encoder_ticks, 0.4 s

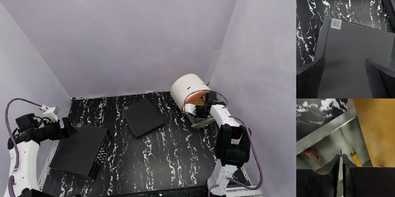R joints -13 111 85 -41 -23 -93, 456 -373 89, 44 30 -84, 90 -14 42, 4. L joints 27 81 76 -48 32 15, 333 382 214, 70 -25 -67, -9 -96 26, 75. Camera -48 -33 873, 65 -2 -76, -7 -100 -3
1898,3313,3014,1584,1782,988,4,2351,2974,2917,1502,2415,2217,75

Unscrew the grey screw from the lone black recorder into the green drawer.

1897,3326,3011,1591,1758,984,17,2489,2983,2903,1407,2517,2389,84
